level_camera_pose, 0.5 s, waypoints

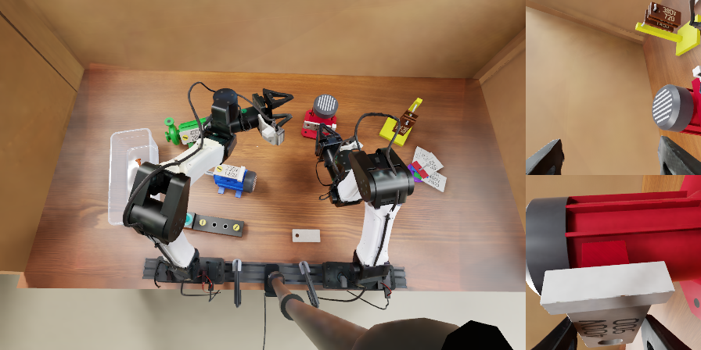R 185 833 481, -24 9 97, -2 99 -10, 40. L 63 661 455, 93 8 36, 3 95 -30, 57. Camera 930, -1 93 36, 100 1 0
R546708370476509597498599490040 L516665364593508536503595470057

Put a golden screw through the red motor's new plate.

R548708370475509596498599490029 L516665364593508535503595470058
